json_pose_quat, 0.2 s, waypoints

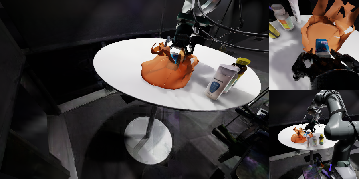R 614 64 39, -33 56 -76, 76 63 13, 81. Camera 289 524 253, 64 -44 -62, -54 -84 4
{"arm": {"position": [0.614, 0.064, 0.039], "rotation": [0.281, -0.378, -0.859, -0.202], "gripper": 0.081}}

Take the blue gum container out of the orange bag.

{"arm": {"position": [0.616, 0.066, 0.037], "rotation": [0.278, -0.371, -0.860, -0.211], "gripper": 0.076}}
